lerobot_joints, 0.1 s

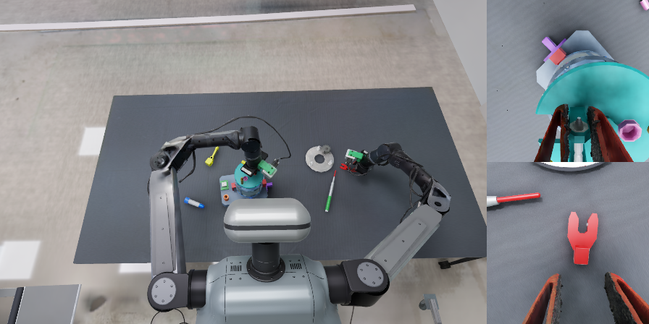R joints 21 122 -105 5 -60 -48, 481 -465 40, 12 22 -97, 88 -48 0, 28. L joints -44 170 -83 -7 84 42, 409 1 219, -9 -11 -99, -78 63 1, 14. Camera 23 44 1189, 40 1 -92, -3 -100 -2
{"right_j1.pos": 21.3, "right_j2.pos": 122.2, "right_j3.pos": -104.8, "right_j4.pos": 5.5, "right_j5.pos": -59.9, "right_j6.pos": -48.1, "right_grip.pos": 30, "left_j1.pos": -44.1, "left_j2.pos": 169.5, "left_j3.pos": -82.9, "left_j4.pos": -6.9, "left_j5.pos": 84.1, "left_j6.pos": 42.3, "left_grip.pos": 15}

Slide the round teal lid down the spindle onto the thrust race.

{"right_j1.pos": 21.3, "right_j2.pos": 122.3, "right_j3.pos": -104.4, "right_j4.pos": 5.6, "right_j5.pos": -59.7, "right_j6.pos": -48.0, "right_grip.pos": 30, "left_j1.pos": -43.9, "left_j2.pos": 169.4, "left_j3.pos": -82.9, "left_j4.pos": -6.6, "left_j5.pos": 84.1, "left_j6.pos": 42.1, "left_grip.pos": 0}
